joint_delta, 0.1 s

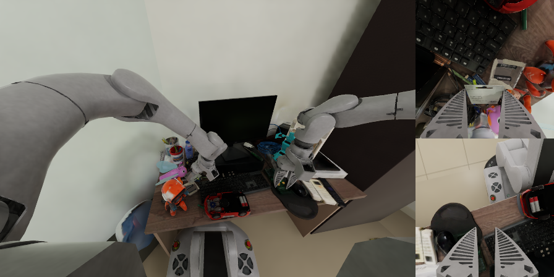R joints 69 -72 -159 -115 -18 40 58, 230 -329 148, 0 0 -100, 20 98 0, 39. L joints -31 6 133 -101 -12 47 -58, 359 108 58, 26 35 -90, -70 71 7, 79. Base. Camera -117 25 645, 84 0 -54, -1 -100 -1

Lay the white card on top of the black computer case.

R500500500500500500500501 L497498482471489530502497 B500500500
